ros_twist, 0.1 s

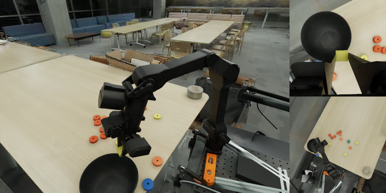R 321 223 106, 24 23 -94, 70 -72 0, 27. Camera 159 538 515, 23 -82 -52, -96 -27 0

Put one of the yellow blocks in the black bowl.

twist: {linear: {x: 0.075, y: 0.244, z: -0.142}, angular: {x: 0.00, y: 0.00, z: 0.00}}
gripper: {position: 0.000}
